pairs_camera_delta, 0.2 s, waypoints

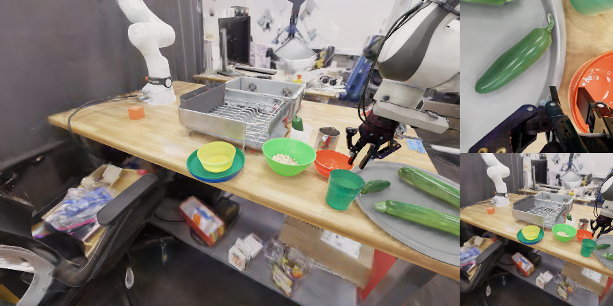R 365 28 577, -23 87 44, -91 -35 21, 26. Camera 390, 1 -84 -54

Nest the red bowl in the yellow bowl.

position x=-6 y=+2 z=+10 rotation rx=+0.3 ry=-0.4 rz=+0.7 grip=+1
